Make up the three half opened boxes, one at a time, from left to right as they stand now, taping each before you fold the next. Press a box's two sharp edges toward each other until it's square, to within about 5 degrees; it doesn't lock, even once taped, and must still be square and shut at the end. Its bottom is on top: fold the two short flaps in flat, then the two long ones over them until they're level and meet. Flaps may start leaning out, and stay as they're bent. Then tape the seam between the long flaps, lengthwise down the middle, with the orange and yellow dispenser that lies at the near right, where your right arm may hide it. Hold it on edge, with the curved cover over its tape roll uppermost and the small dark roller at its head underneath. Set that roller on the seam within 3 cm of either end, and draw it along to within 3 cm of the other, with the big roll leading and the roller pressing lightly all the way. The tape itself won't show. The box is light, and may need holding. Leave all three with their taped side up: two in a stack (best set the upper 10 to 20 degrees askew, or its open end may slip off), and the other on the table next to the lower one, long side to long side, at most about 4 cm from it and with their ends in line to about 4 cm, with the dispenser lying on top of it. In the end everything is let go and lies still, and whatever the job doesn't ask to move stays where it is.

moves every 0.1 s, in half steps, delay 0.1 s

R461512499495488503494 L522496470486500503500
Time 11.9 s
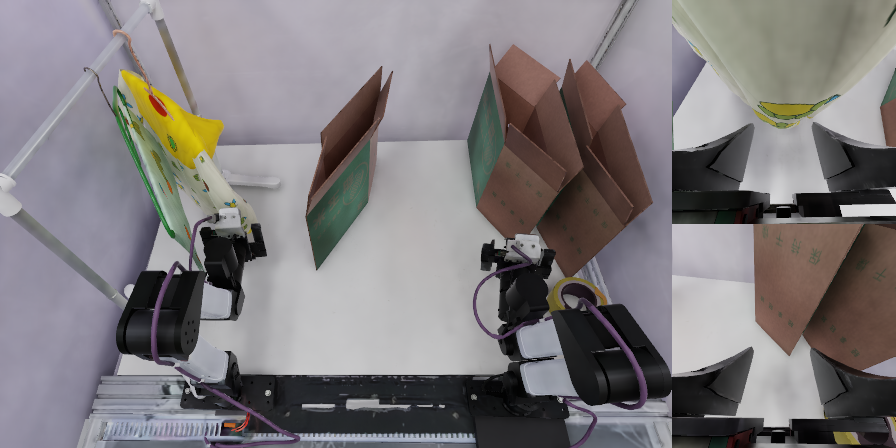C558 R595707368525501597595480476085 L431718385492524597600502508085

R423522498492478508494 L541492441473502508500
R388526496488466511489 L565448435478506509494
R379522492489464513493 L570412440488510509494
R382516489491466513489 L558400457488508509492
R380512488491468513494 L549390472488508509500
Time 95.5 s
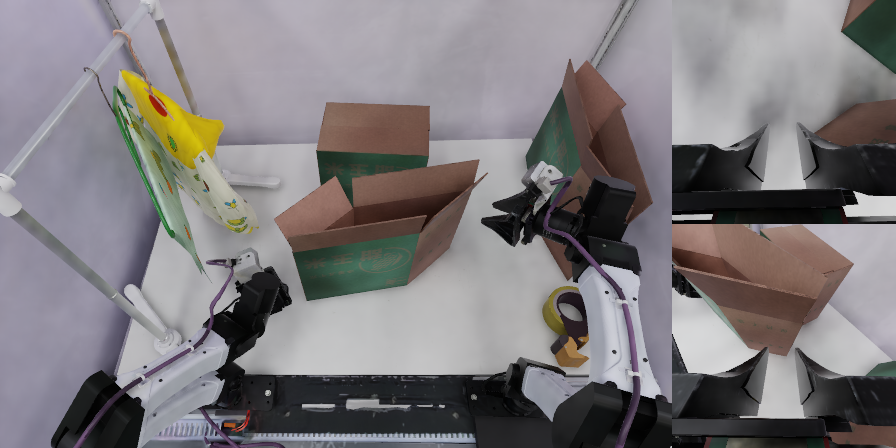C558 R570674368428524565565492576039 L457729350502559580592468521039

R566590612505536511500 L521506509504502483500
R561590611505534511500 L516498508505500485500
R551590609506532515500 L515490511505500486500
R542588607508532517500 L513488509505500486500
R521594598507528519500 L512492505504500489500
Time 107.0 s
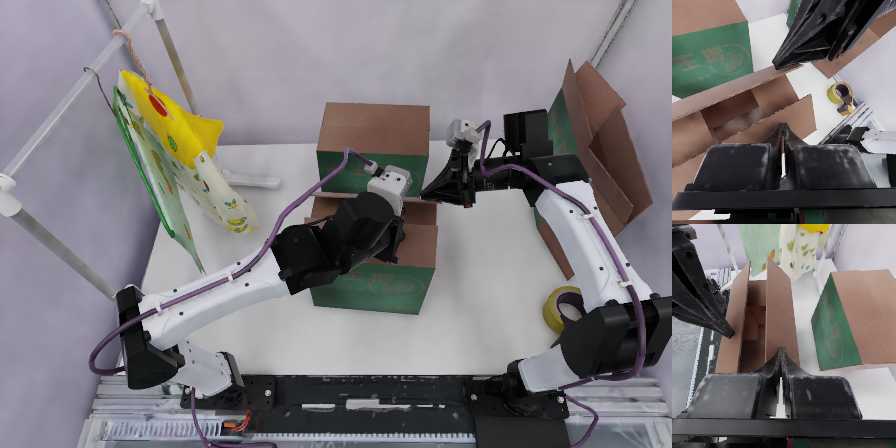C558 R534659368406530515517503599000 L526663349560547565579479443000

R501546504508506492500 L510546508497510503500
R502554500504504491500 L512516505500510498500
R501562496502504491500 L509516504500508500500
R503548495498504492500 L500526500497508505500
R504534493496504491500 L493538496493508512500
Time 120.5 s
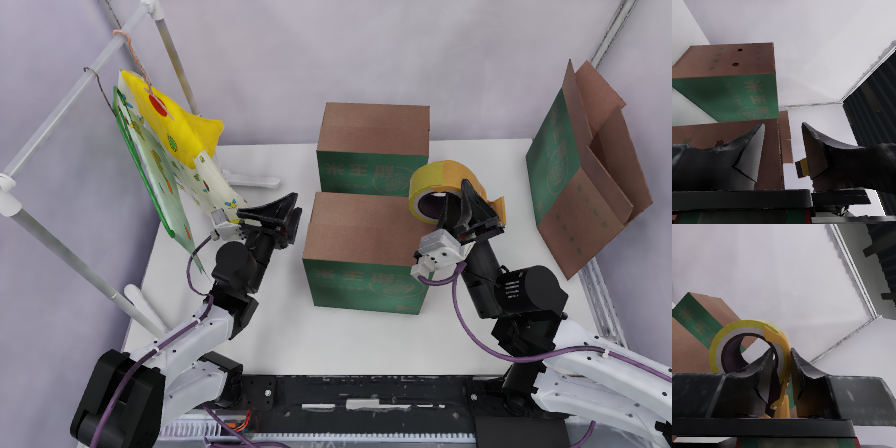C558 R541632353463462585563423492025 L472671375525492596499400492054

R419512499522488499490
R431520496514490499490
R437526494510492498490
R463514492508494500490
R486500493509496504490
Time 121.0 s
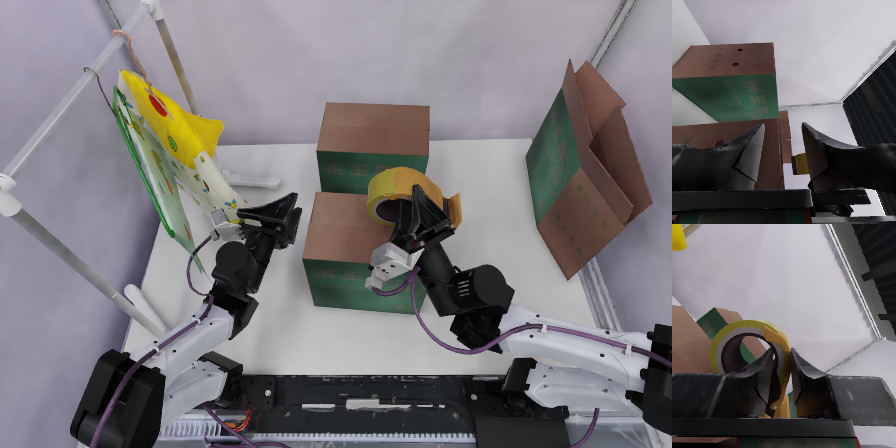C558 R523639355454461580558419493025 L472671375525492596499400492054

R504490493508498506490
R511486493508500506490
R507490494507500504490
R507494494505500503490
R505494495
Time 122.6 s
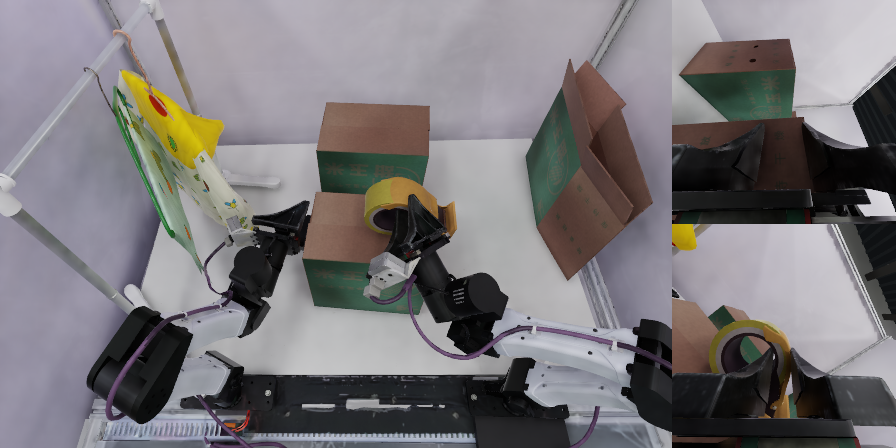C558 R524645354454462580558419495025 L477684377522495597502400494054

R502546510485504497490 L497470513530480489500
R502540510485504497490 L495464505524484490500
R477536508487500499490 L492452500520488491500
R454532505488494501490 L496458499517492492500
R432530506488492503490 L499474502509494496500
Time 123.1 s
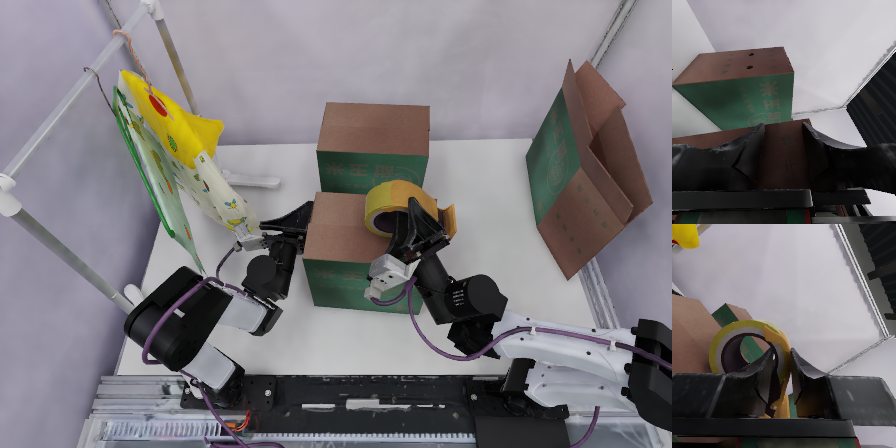C558 R523646354454462580558419495025 L478683379515485598500401485054

R411526507487490505490 L499482504507496496500
R403524509487492507490 L501488506
R404522511486494510490 L503488505
R410518511486496511490 L503490505
R412516511486496511490 L505490505
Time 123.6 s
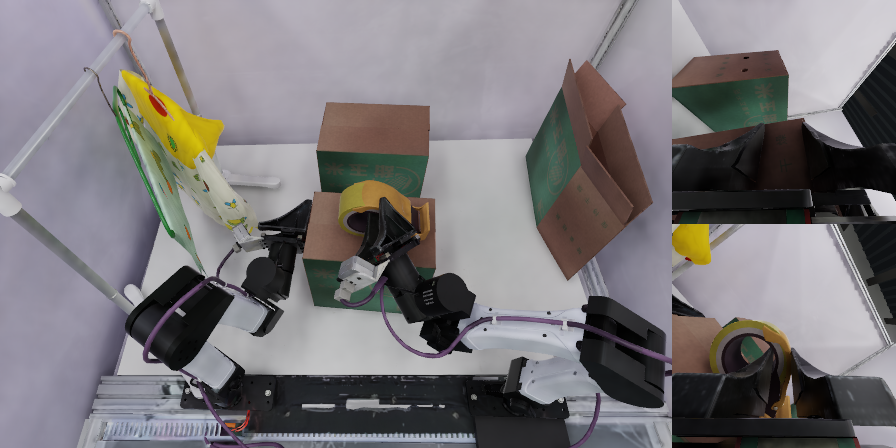C558 R510646355452460578559419495025 L477681378513482598499402482054

R412516511488498511490 L505490505
R412516511488498511490 L503490505
R412518511488498509490 L505490505
R412518511487498507490 L505490505
R412520511487498505490 L505492503
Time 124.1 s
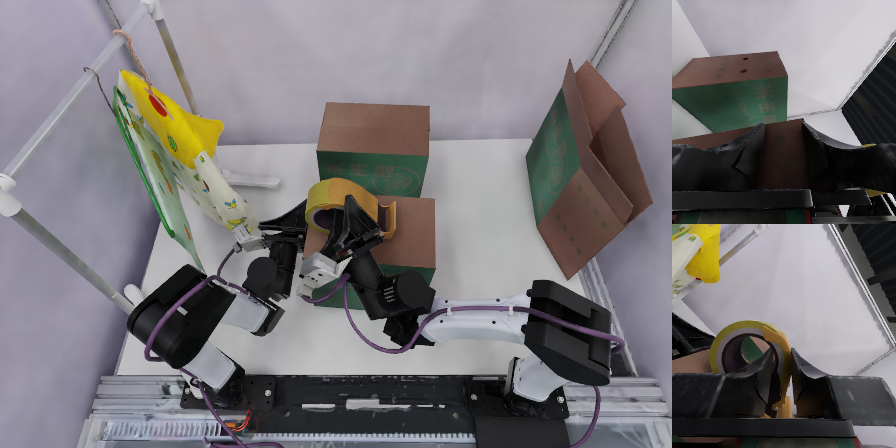C558 R493646356453458578562422495025 L477681379511482598499402482054

R412522511489498505490 L504494501
R412522511488498503490 L504496499
R412524511488498503490 L503498497
R410524511488498501490 L503498497
R408526510488498501490
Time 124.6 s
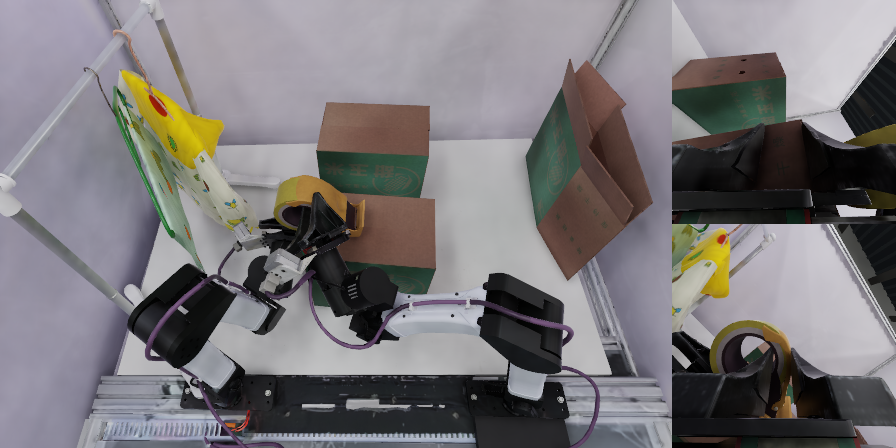C558 R481645358454457578564424495025 L477680379511481598499402481054

R408526510489500498490
R406528510489500496490
R430530508488500495490
R454530505488500493490
R478520503488500495490 L500502498
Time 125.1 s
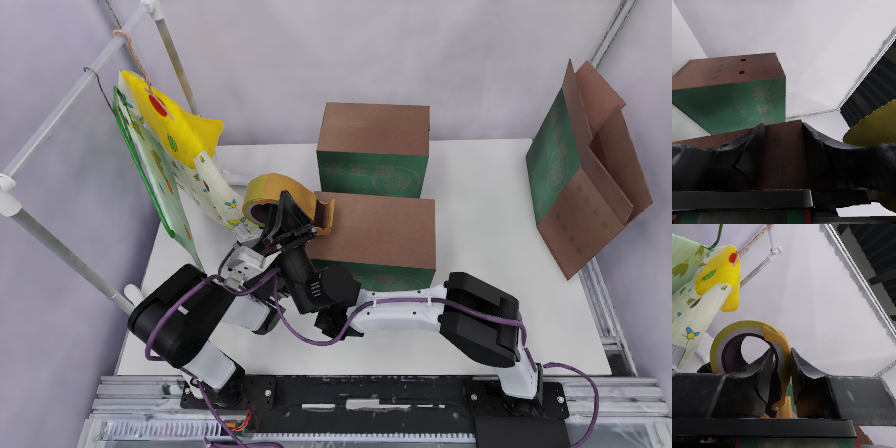C558 R468645359455455578566425495025 L477680379511481598499402481054

R484508502491498496490 L498500499
R486498503491500498490 L496500499
R488486503494500499490 L496500499
R490474502494500499490 L496500499
R492462502 L494500499
R494454501494500501490 L494502499
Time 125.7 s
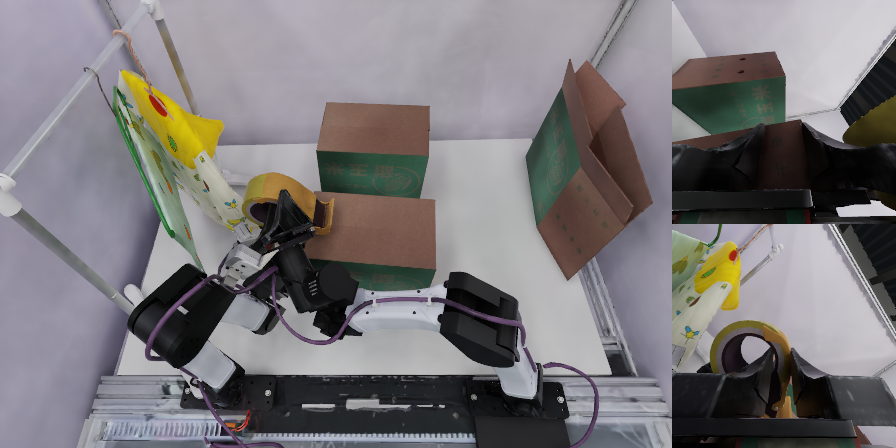C558 R467645360455457579565424495025 L478680379512481597499402481054

R498450500 L494502499
R502448500 L494504499
R506448501497502505490 L492506500
R510448498498502507490 L486508501
R512448497498502509490 L480510503
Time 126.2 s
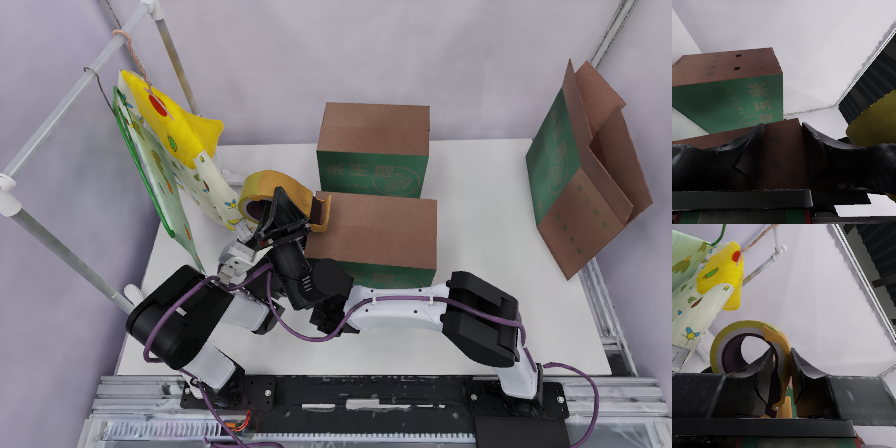C558 R465643360454459579563422496025 L479679379514479597498402479054

R514452497498502509490 L474508504
R514454497498502507490 L481508505
R514454497498502509490 L488508503
R514456497498502509490 L494510501
R512464497500500508490 L494512501
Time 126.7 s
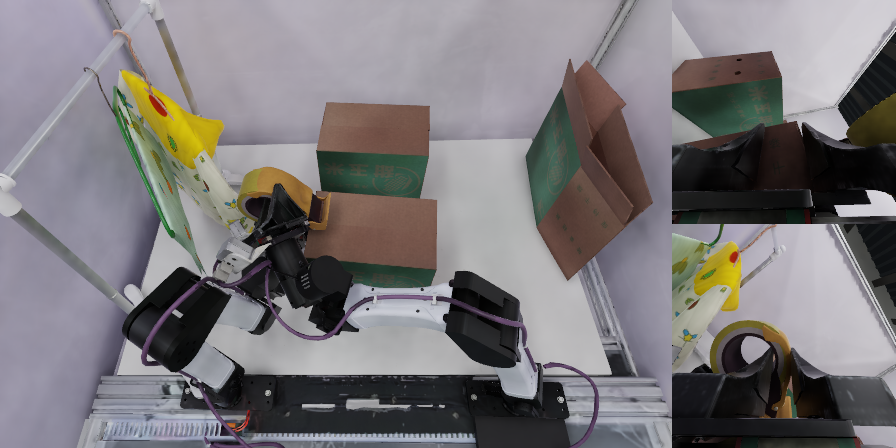C558 R466641360455459579563423495025 L476679379514479597499402479054

R506482499 L492512502494496499500
L493510504
R492516502 L495508503
R490518502 L495504503
R492516502 L495504503
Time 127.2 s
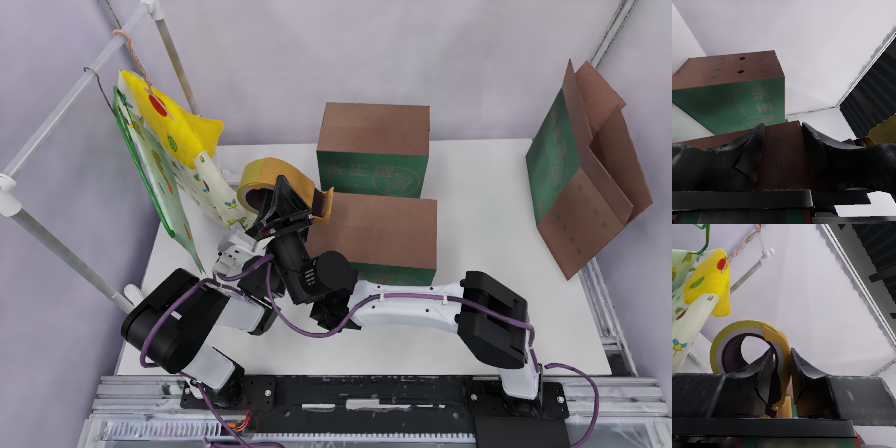C558 R468635360457457579566425495025 L476680379514481597499402481054

R494514501 L495502503
R494514501 L496500501
R494514501
R494514501
R494514501
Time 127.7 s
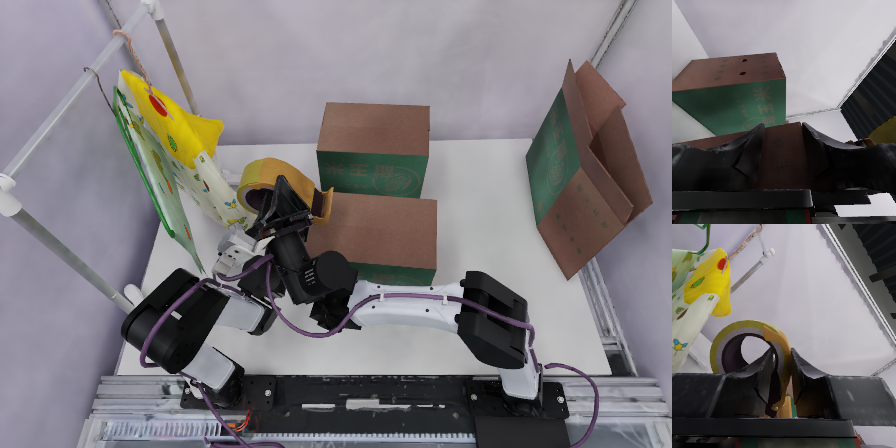C558 R468635360457457579566425495025 L476680379513481597499402481054

R494514501
R494514501
R494512501
R494512501
R496508501
R498504500
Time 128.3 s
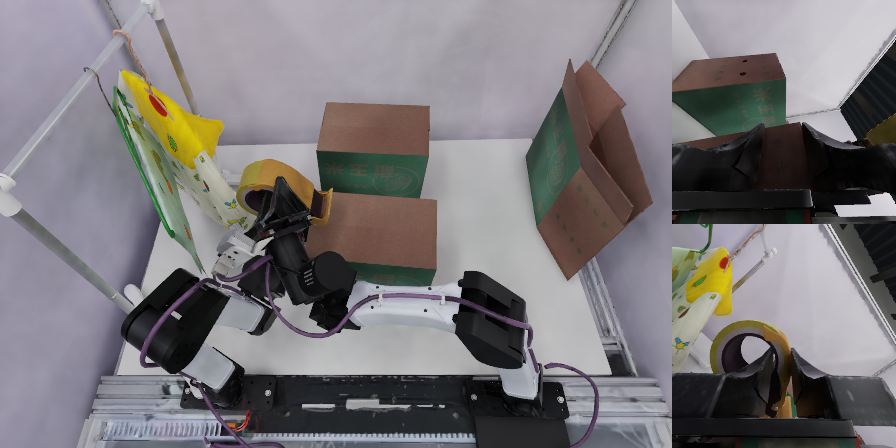C558 R467636360457458580566425496025 L475680379513481597499402481054

hold
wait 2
R540496505489502496490
R579490512480502493490
R623468514474504496490
R659422513475508508490
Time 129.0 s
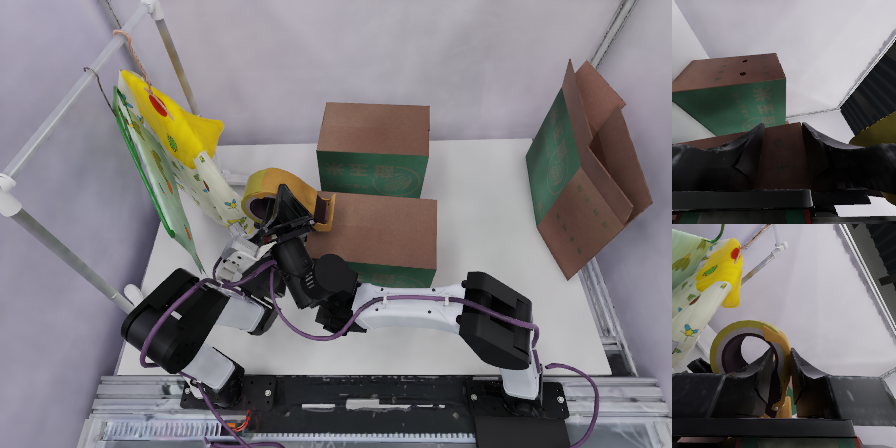C558 R469642360453465581560420501025 L475680379513482597499402481054

R683402518478512520490 L504500499500502500500
R685422516476514520490 L506500499500506500500
R676466514473514517490 L505524497491512504500
R664500514472512511490 L504546493481516509500
R658524514470512511490 L485564479469520509493
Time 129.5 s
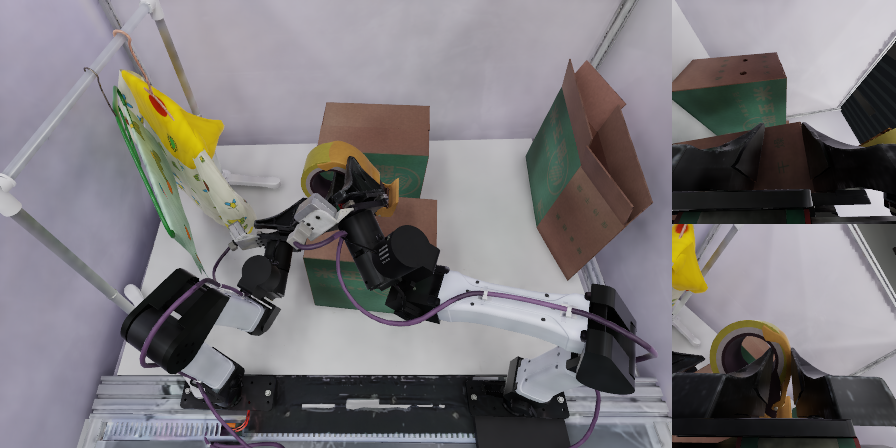C558 R501626361460470586569428507025 L475681379514483598499401483054

R659530509470512513490 L467568465463522509493
R657532502471512517490 L469550450465526506485
R655534496472512519490 L488536441468530504490
R650544491470512522490 L526532436472536505487
R645556488470512522490 L548538435473540506493
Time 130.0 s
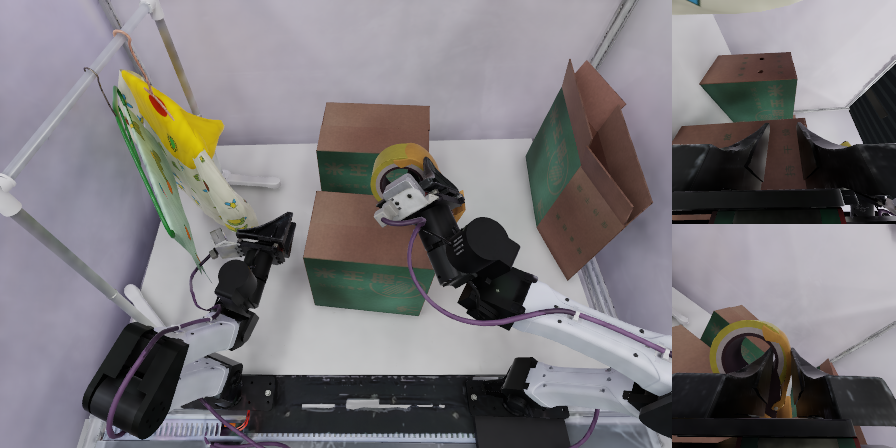C558 R532629362470480593576436510025 L467684372522494597500400494038

R640570485468514522490 L550542449475534506493
R637578482468518522490 L542538461479526505500
R632586477468520522490 L533534476484520504500
R625592472468520522490 L523528486488514503500
R622598467468524522490 L515522492490508502500
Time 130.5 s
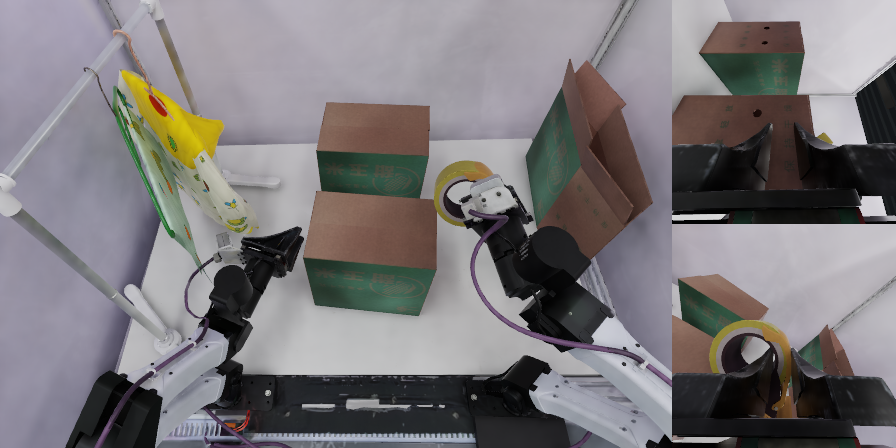C558 R561639359484491598585449509025 L472686364535502594501400501031

R621600463469528524490 L513514495494506501500
R612604459467530524490 L511512495494506501500
R605608457467532526490 L511506495496506501500
R598612454467534526490 L509506496
R595614451469536526490 L508504498
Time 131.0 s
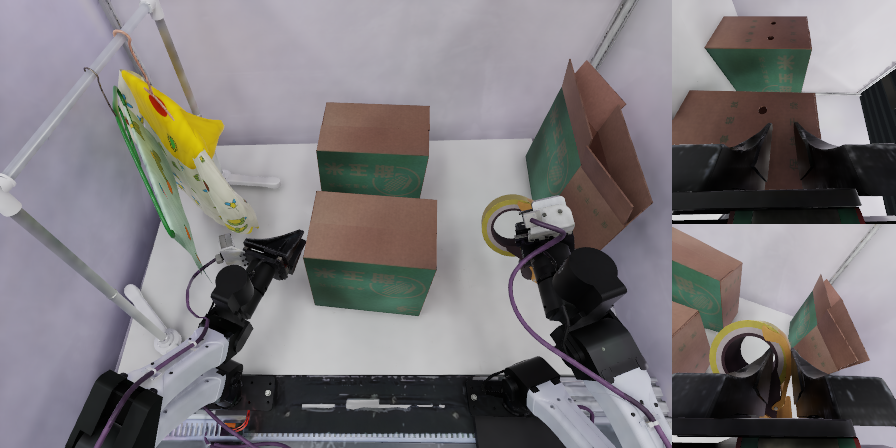C558 R587657350507508599592462496025 L473688364537505593502400505031

R593614449469538526490 L506500499
R587614450470540528490
R585612451470542530490 L500494502
R587608452470544530490 L500494502
R592606455469546532490 L499494502
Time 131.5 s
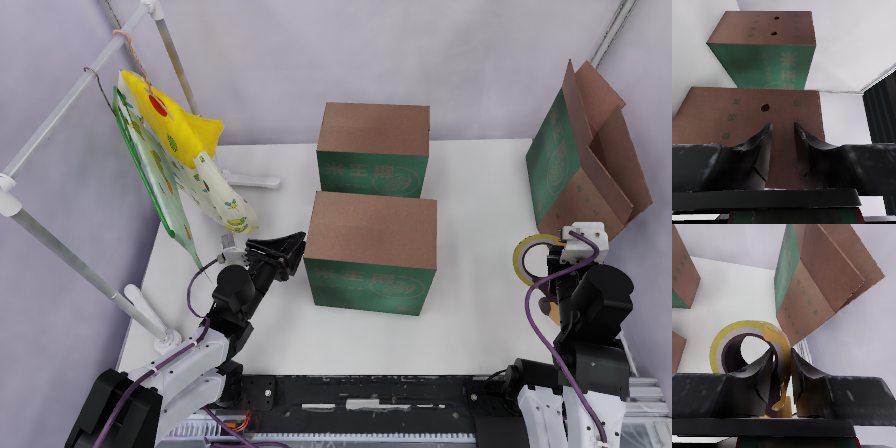C558 R605677342531528591593472477025 L474689363539506592503400506031

R593606457467548533490 L499494502
R594612465462546538490 L499494502
R597616467456544541490 L499494502
R603610473457542543490 L499494502
R609598482460538540490 L499494502
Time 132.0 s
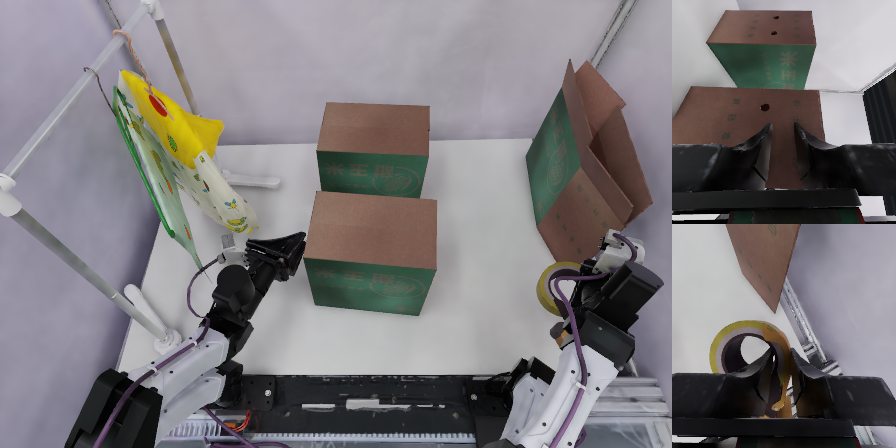C558 R626703332545564562586486451025 L474689363539506592503400506031

R586562498480524521490 L499494502
R568526510496512501490 L499494502
R544508512505504488490 L499494502
R528522504502502493490 L499496502
R515532492
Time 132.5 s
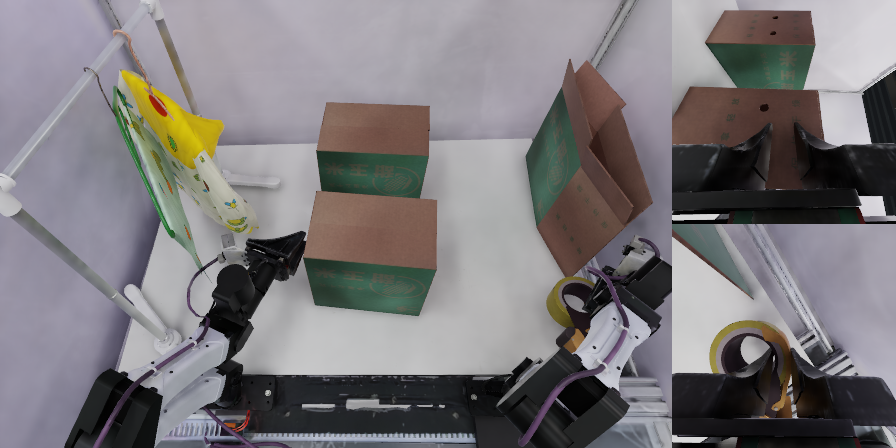C558 R635714332542576550583491444025 L474688363539506592502400506031

R507530486495504503490
R508510490
R509500494
R508502492
R506504490
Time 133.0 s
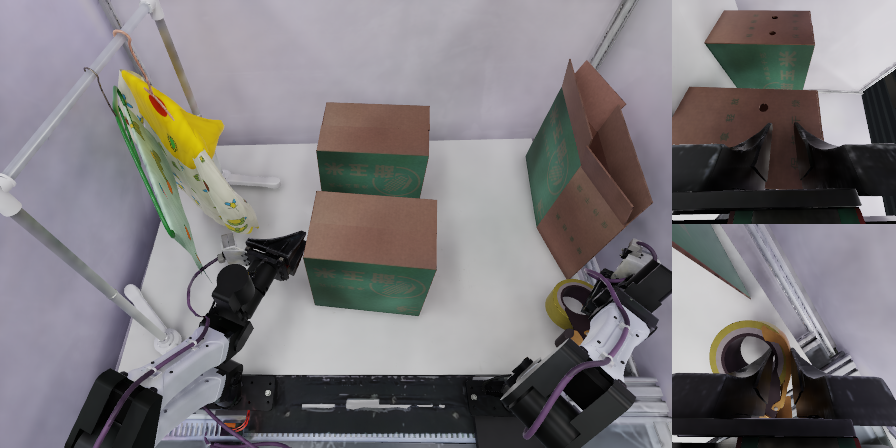C558 R636718332541576550583492444025 L474688363539506592502400505031

R506504490
R502504493
R501504496
R501504496
R501502496
R501502496
hold
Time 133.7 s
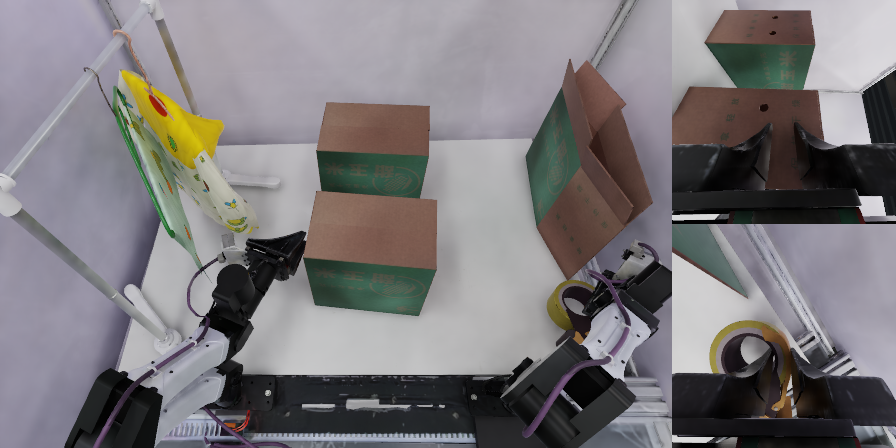C558 R637718331542577549582492444025 L474688363539506592502400506031

hold
hold
hold
hold
R506510509503502495490
R515522519506504492490
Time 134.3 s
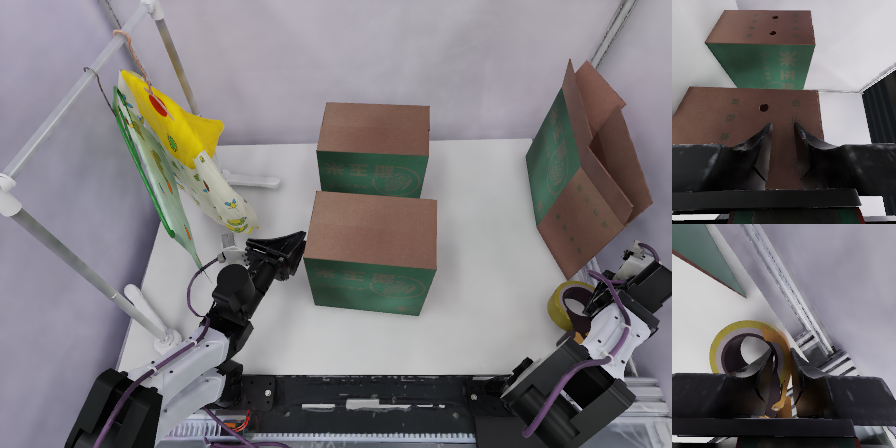C558 R637718331542577548582491443025 L474688363539506592502400506031

R510536516503504495490
R503542514500504500490
R496530509500502500490
R493522506500502502490
R500500500500500500490
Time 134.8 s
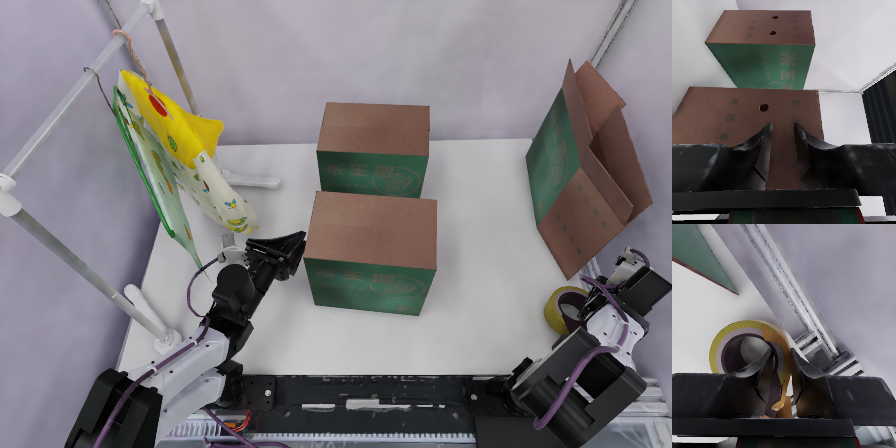C558 R637725331543578546581489442025 L474688363539506592502400506031

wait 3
R495504495497500503490
R492508492495500505490
R489510490495500505490
R487514489493500506490
R487514489493500506506
R487514489493500506500
R487514489493500506500
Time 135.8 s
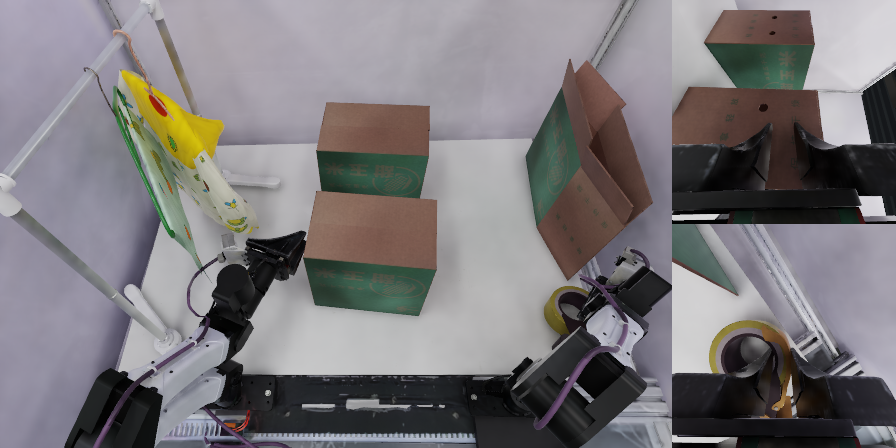C558 R637726331543577546581489442025 L474688363539506592502400505031

R487512489493500506500
R487514491494500508500
R487512491496500507516
R489512490495500505516
R492508494497500505513
R498504499
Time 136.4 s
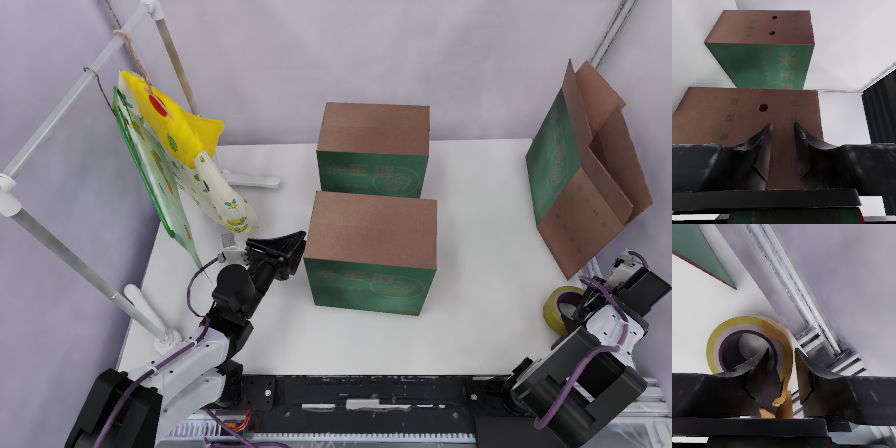C558 R636727329542580544581490442039 L474688363539506592502400505031

hold
hold
hold
R496504499499498502520
R489506496499498504520
R493482504504496501515
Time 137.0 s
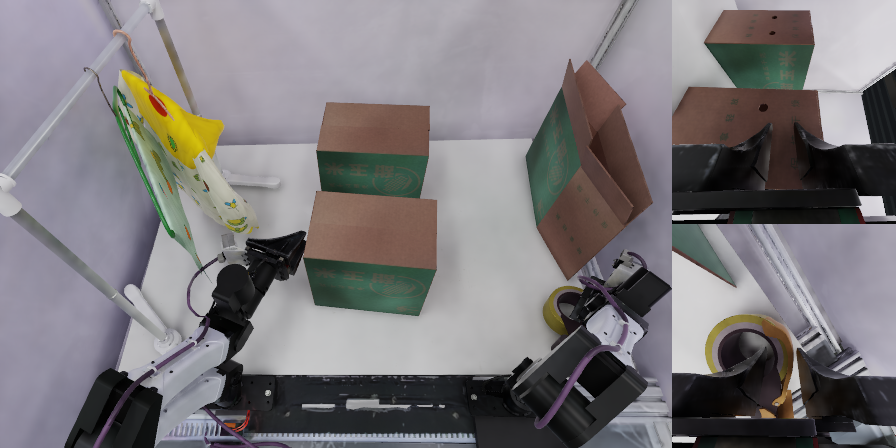C558 R636728329541580543581490442051 L474688363539506592502400505031

R500452510511496495500
R504420518522500491500
R511394522532506486500
R501380537545512489500
R483380549554518495500
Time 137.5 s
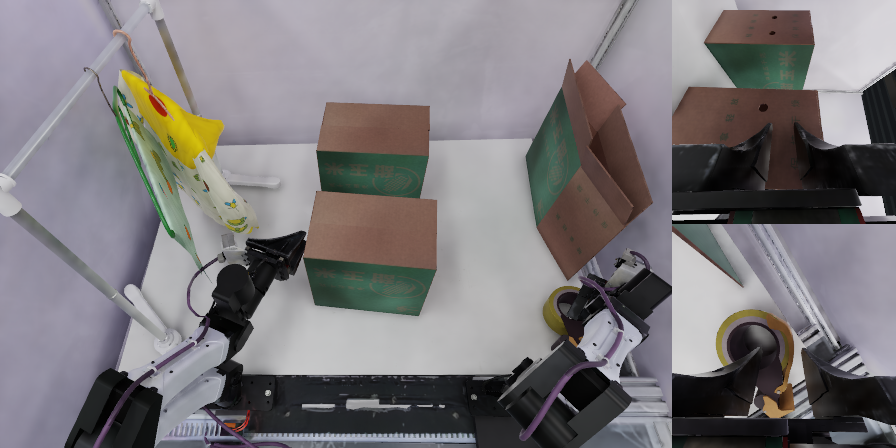C558 R635721329543577548581491441059 L474688363539506592502400505031

R440408568559516513496
R409434583560514527500
R386452593561510539493
R381466586559512548500
R383466577560514552494
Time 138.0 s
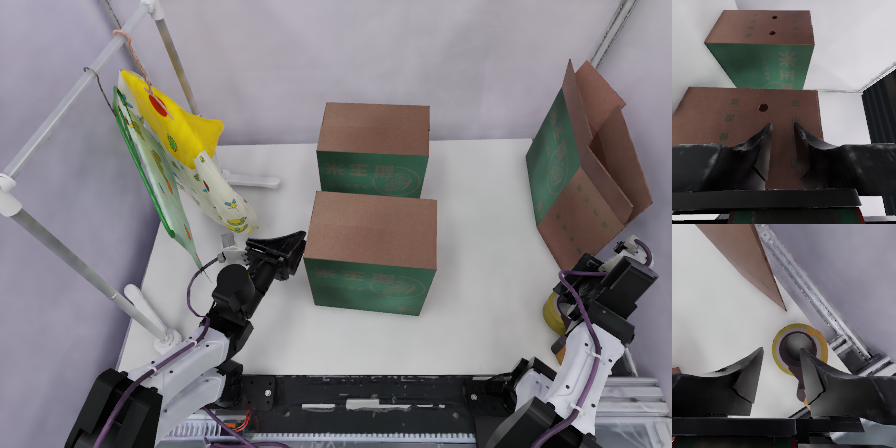C558 R621709341539563567578516440054 L474688363539506592502400505031

R387454576562516553500
R389438576567516556494
R389428576570516559500
R389420568573514565493
R387410562574514571495
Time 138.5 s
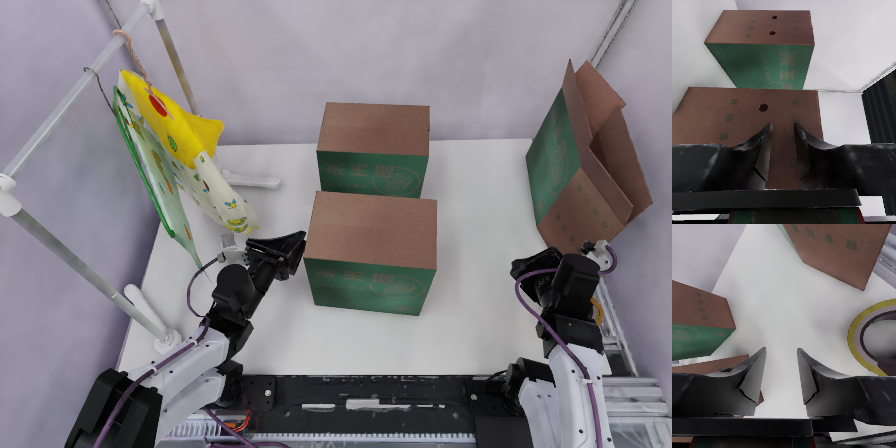C558 R594706352519551584567556451046 L474688363539506592502400505031

R388398549574512577493
R387384541576510585495
R386384523568506589493
R385388509563500592495
R398398494549496585494
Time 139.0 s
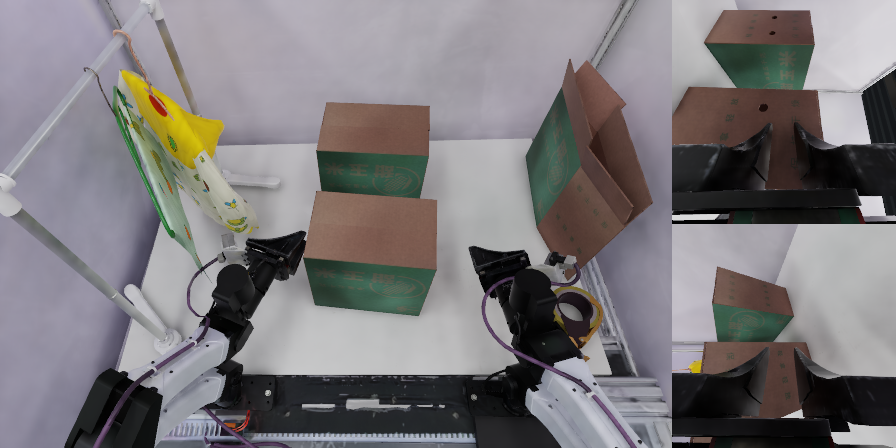C558 R567698357497526596538589477036 L474688363539506592502400505031

R410406484541494577500
R437424486528496559500
R456440490521498546500
R483452498516504533500
R497458503514506523500
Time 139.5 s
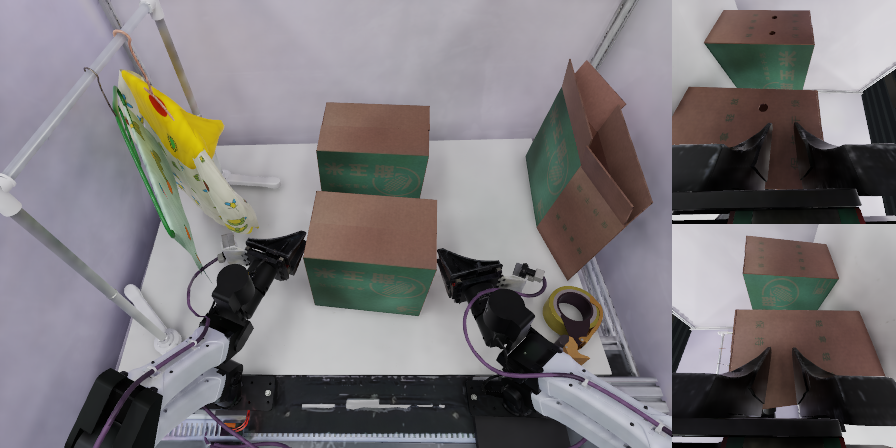C558 R550692353482511598509599490032 L474688363539506592502400505031

R502460501512506518500
R505462503511504514500
R502468501509504512500
R500470500509502512500
R500474500509502510500
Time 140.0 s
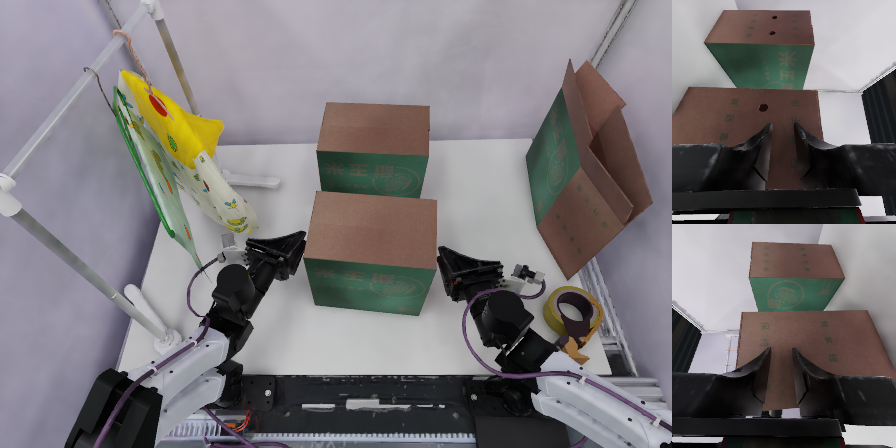C558 R550690353484508598504600493032 L474688363539506592502400505031

R500480500506500507500
R500488500
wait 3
R493496504502502500500 L506500501500496500500
R487494505502506501500 L513498503502494500500
R478494503502506501500 L518500500500494500500
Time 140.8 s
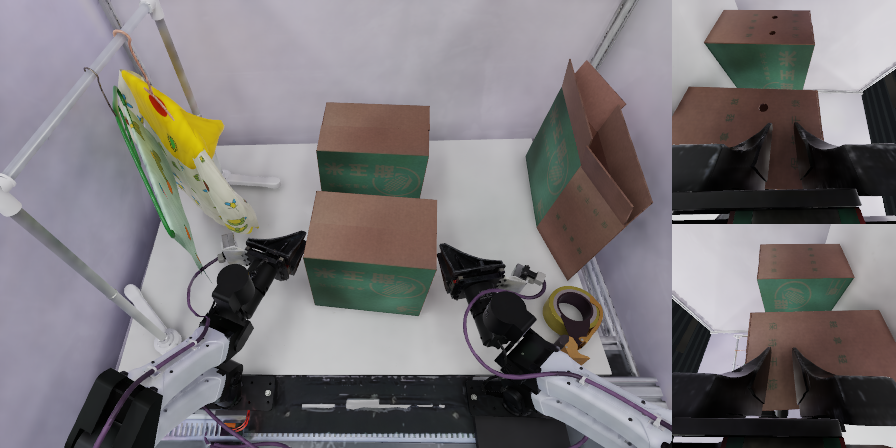C558 R549687354484504599500600496032 L475688363539506592502400506031

R476496502 L520496499502494500500
R475486498502502501500 L519488493504494499500
R470484495 L528484487504500499500
R471502492497494495500 L525506486497504503500
R471518492491490488500 L525528484488508509500
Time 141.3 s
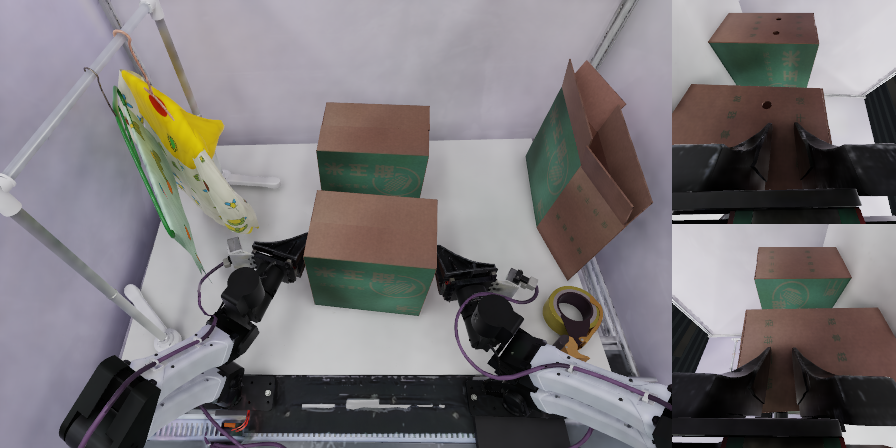C558 R547689353490505599501600495032 L477690363534507594503400507031

R471492492491486488500 L525500484489512507500
R470464493493486489500 L525470484491512506500
R465444492493482489500 L525448486491514506500
R460432489494476491500 L525430486493514506500
R460410497494476491500 L527410492493512506500
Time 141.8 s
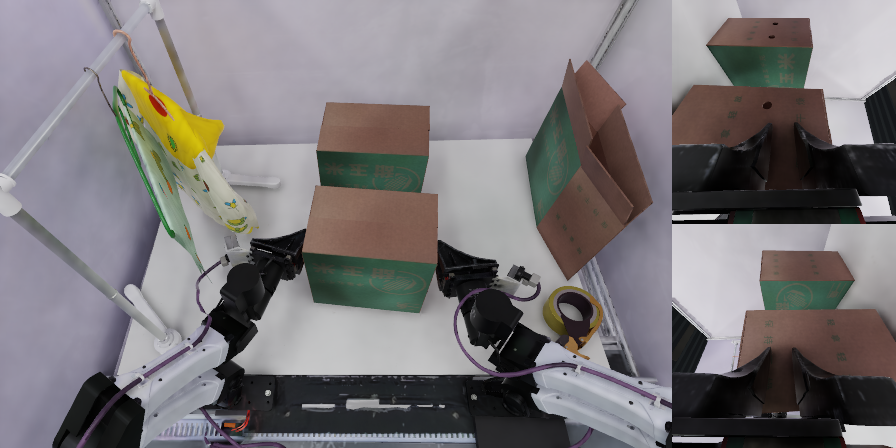C558 R547683354492506599502600494032 L476684363531508595503400508031

R463396507491474490500 L530398495491512506500
R462380515492472492500 L529384499493512506500
R462378515492470492500 L529380501493512506500
R458388514489470490500 L527390502489510507500
R460394514489470488500 L525394502488508509500
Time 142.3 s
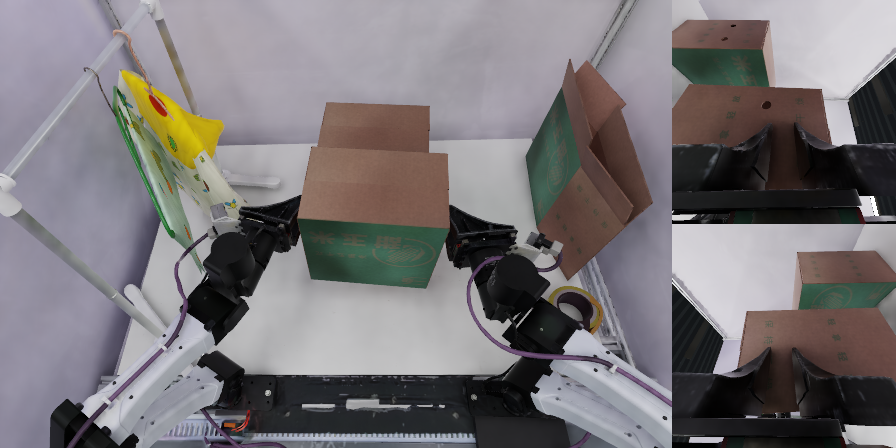C558 R548653359491503600499600497032 L477653366531504595501400504031

R458396514489470488500 L524394505488508509500
R458396514489470488500 L523394503490508509500
R454392513489466490500 L523392503491508506500
R449388510492464492500 L523390503491508506500
R445378519497460495500 L528382512497508503500
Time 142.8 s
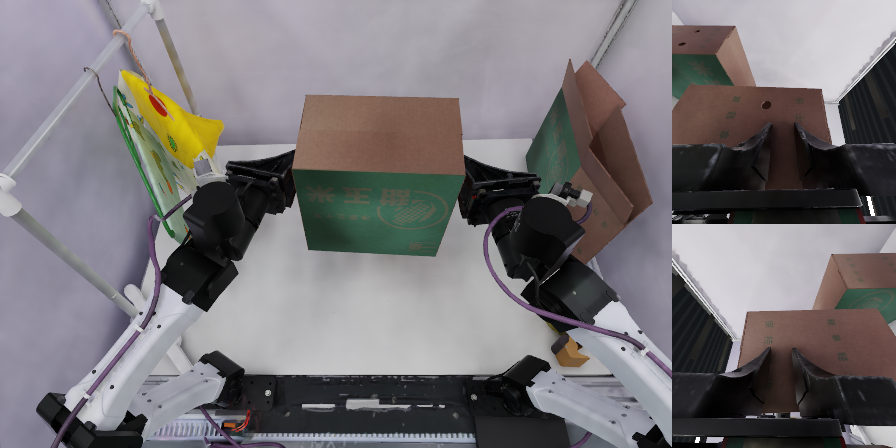C558 R548629364490504599499600496032 L478629370528505596502400505031

R441368527504456499500 L530374522502508500500
R444408559503456497500 L534414547502508500500
R444452583499456496500 L533458570498506500500
R445504604494456493500 L537506588493504504500
R444522612492458494500 L541524595493506506500
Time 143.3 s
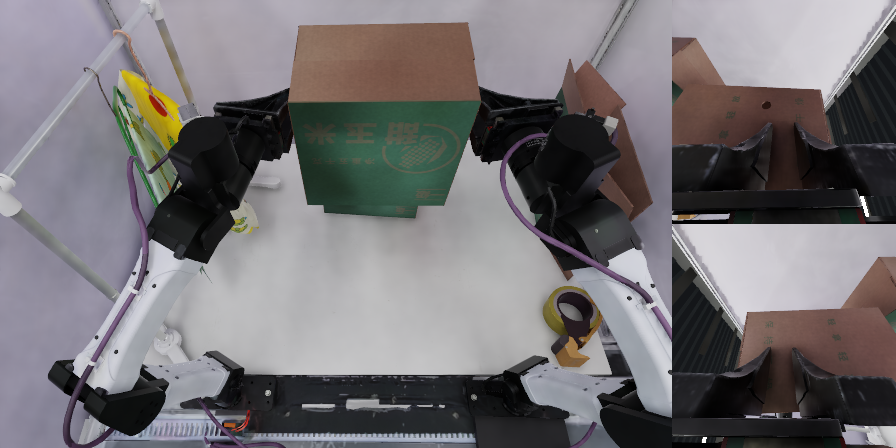C558 R549608379485501599499600499032 L478608381522501598500400502031

R447514605497456497500 L545514592497508503500
R446496599502454500500 L543498586502508500500
R445482597506454501500 L545486586505508497500
R445478595508456500500 L547484585507508496500
R445476595510456500500 L546480588509508496500
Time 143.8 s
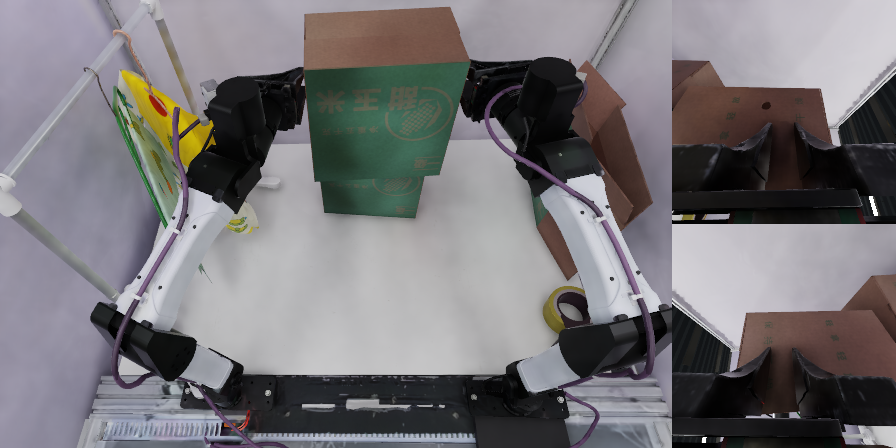C558 R551616407480511597501599489031 L480616403514509599503400509031

R445476595510458500500 L546480590509506496500
R447470587516460500500 L549480583511508495500
R449470578522462499500 L549484575513508495500
R447494535516464498500 L545506541509510496500
R443514501512466497500 L540522513508512498500
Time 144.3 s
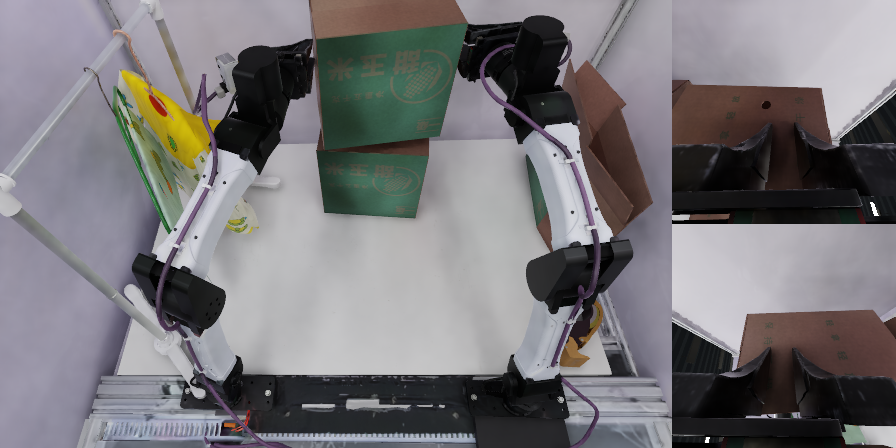C558 R553617432475507597500600492031 L482617423509507599501400506031

R438516474510468498500 L535526492506514499500
R438512465512468497500 L534522486508514498500
R438496457512468499500 L534510478507514496500
R439496453510470498500 L535516473504516499500
R437498453505468497500 L540514476502518500500
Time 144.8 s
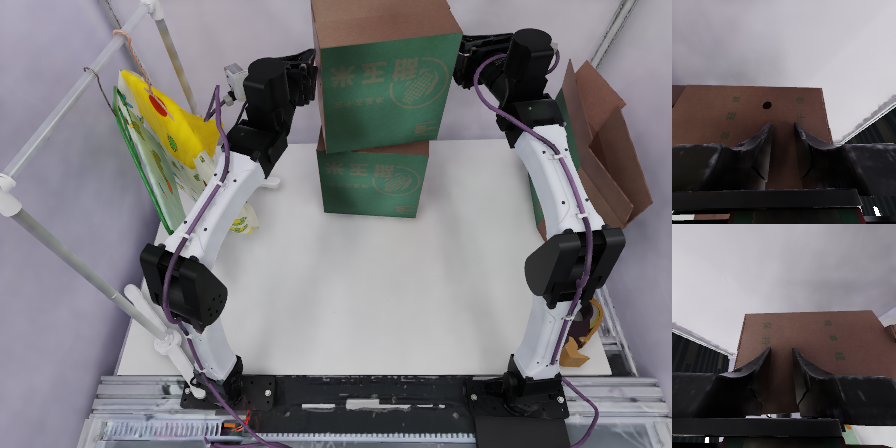C558 R553626436474507596499600492031 L483624426508506600501400506031

R436496458503468495500 L542512478500520500500
R450496463501468496500 L530510480499520502500
R465496467501468496500 L516508482499520502500
R478496470501468496500 L504506483497520503500
R492498477501472496500 L494502483497518503500
